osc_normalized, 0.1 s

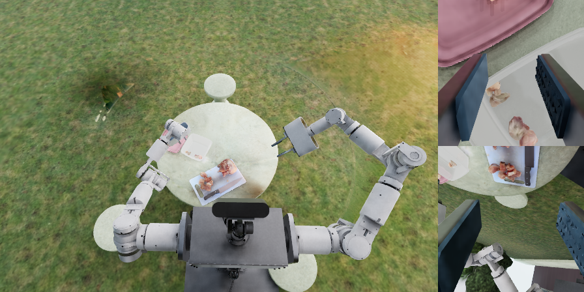R 435 -216 344, -13 68 -72, -88 -42 -24, 51. L 632 317 102, 28 -3 -96, 59 -78 20, 33. Camera -121 42 1355, 50 3 -87, 2 -100 -2

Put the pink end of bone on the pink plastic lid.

[0.000, 0.000, 0.000, 0.000, 0.000, 0.000, -0.06, 0.000, -0.011, 0.006, -0.001, -0.004, -0.003, 0.28]
